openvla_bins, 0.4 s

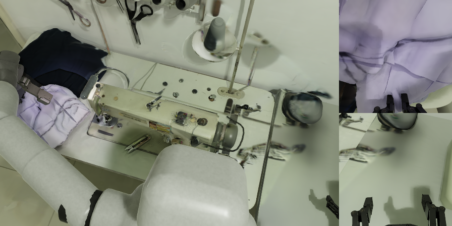R 529 262 928, -5 -51 86, 100 -8 1, 72. L -587 -54 1197, -27 35 90, -26 87 -41, 11. Camera 1131, 0 -42 -91

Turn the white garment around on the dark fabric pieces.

128 128 128 128 128 128 255 131 116 101 134 113 136 0
